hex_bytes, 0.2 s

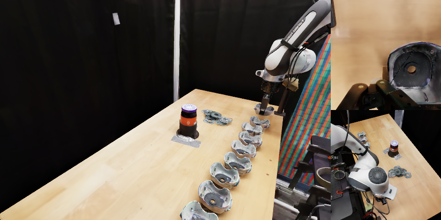R 508 390 748, 1 100 0, -60 1 -80, 65. Camera 442, 0 46 89, 100 0 0

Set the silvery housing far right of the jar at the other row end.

81080B88C7F980380E8D4
